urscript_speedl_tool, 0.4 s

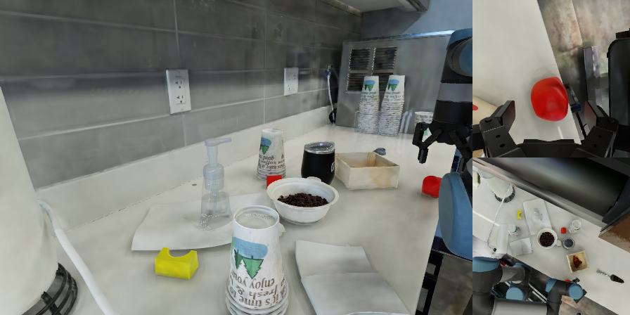R 503 234 614, 0 100 0, 52 1 -85, 74. Camera 317, -1 32 95, 100 3 0

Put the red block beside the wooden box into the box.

speedl(in_tool([-0.024, -0.004, 0.123, 0.00, 0.00, -0.14]), a=5)
rq_move(33)
